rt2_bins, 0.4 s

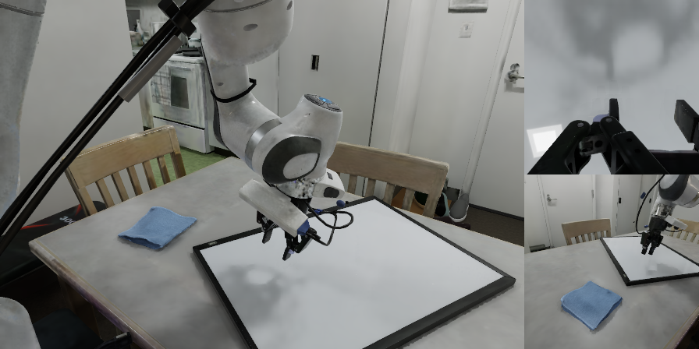R 513 8 70, 0 26 -97, 6 97 26, 56. Camera -14 -364 537, 72 56 -41, 62 -79 0

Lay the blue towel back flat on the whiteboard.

0 123 173 127 133 128 139 92
